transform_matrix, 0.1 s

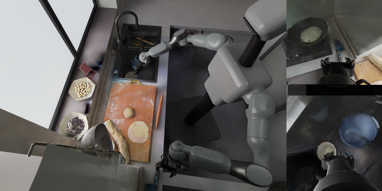R 512 -538 66, 28 -12 -95, -92 -33 -23, 29. L 541 431 331, 30 40 -87, 80 -61 0, 89. Camera 660 370 1468, -10 -41 -90, -97 24 0
right matrix: 0.287 -0.916 0.282 0.512 -0.937 -0.329 -0.117 -0.538 0.200 -0.231 -0.952 0.066; gripper: 0.029
left matrix: 0.524 0.796 0.304 0.541 0.691 -0.606 0.395 0.431 0.498 0.003 -0.867 0.331; gripper: 0.089

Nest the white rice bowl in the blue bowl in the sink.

right matrix: 0.288 -0.915 0.283 0.515 -0.936 -0.331 -0.117 -0.538 0.201 -0.232 -0.952 0.058; gripper: 0.000
left matrix: 0.524 0.796 0.304 0.541 0.690 -0.606 0.395 0.431 0.499 0.002 -0.867 0.331
